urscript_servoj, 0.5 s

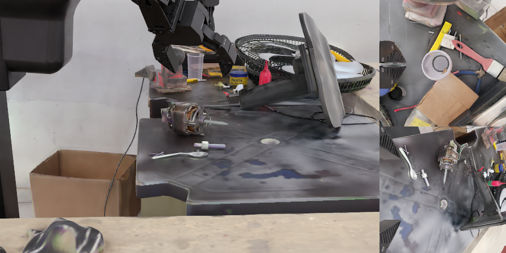R joints -34 -121 63 -131 -65 -4 37, 327 -295 232, 30 64 -71, 91 -42 0, 96. L joints -71 74 -68 -71 172 -41 85, 439 655 170, 2 4 -100, 72 69 5, 4. Camera 232 -1278 428, 7 95 -30, 100 -7 0
servoj([-0.5911, -2.1053, 1.0915, -2.2919, -1.1268, -0.0760, 0.6448]) # right
rq_move(29) # right
servoj([-1.2461, 1.2854, -1.1908, -1.2327, 2.9953, -0.7217, 1.4785]) # left
rq_move(246) # left

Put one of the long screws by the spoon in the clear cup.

rq_move(27) # right
servoj([-1.2560, 1.3194, -1.1771, -1.1488, 3.0198, -0.7976, 1.4938]) # left
rq_move(255) # left
